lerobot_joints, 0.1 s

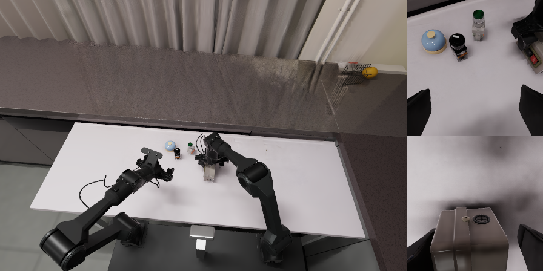R joints 36 127 -98 -2 67 40, 341 -21 31, -2 -4 -100, 0 -100 4, 73. L joints -31 56 -33 4 30 -7, 240 187 181, 63 -26 -73, -38 -92 0, 86. Camera -164 -8 1015, 57 4 -82, 9 -100 2
{"right_j1.pos": 36.3, "right_j2.pos": 126.8, "right_j3.pos": -98.2, "right_j4.pos": -2.5, "right_j5.pos": 67.3, "right_j6.pos": 39.6, "right_grip.pos": 73, "left_j1.pos": -30.6, "left_j2.pos": 56.2, "left_j3.pos": -33.5, "left_j4.pos": 3.7, "left_j5.pos": 29.9, "left_j6.pos": -7.2, "left_grip.pos": 86}

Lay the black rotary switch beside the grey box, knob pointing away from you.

{"right_j1.pos": 36.4, "right_j2.pos": 121.1, "right_j3.pos": -96.7, "right_j4.pos": -2.5, "right_j5.pos": 67.2, "right_j6.pos": 39.8, "right_grip.pos": 74, "left_j1.pos": -30.6, "left_j2.pos": 56.2, "left_j3.pos": -33.5, "left_j4.pos": 3.6, "left_j5.pos": 29.9, "left_j6.pos": -7.3, "left_grip.pos": 87}
